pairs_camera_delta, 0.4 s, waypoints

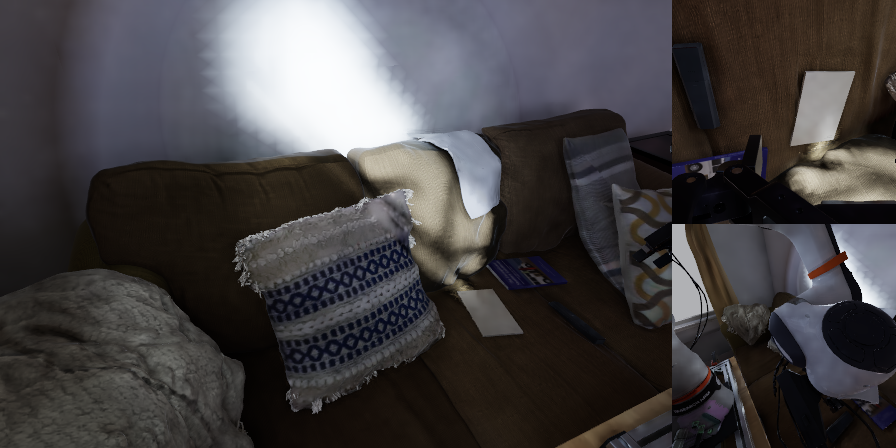R 718 90 870, -45 68 58, -87 -21 -44, 87. Camera 994, 7 -82 -56

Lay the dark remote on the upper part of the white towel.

position x=+70 y=+134 z=+136 rotation rx=+6.5 ry=+0.5 rz=-5.2
